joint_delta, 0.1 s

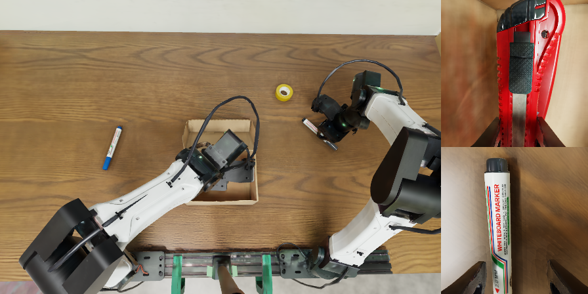R joints -15 115 77 -45 -8 -58, 379 -325 25, 13 12 -98, 68 -73 1, 44. L joints -47 94 56 -32 -2 47, 249 5 62, 27 -20 -94, -96 2 -28, 25. Camera 60 29 788, 33 -4 -94, -1 -100 3

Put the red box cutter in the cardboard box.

R500504484499500500499 L498503477505487486475
